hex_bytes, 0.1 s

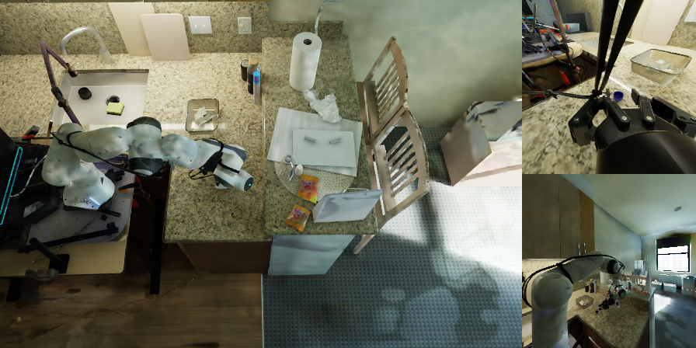R -281 1587 891, -70 37 61, 66 1 76, 54. Camera 1641, 1 89 45, 100 -1 0

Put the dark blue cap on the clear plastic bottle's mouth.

7D57FE84F800800800634
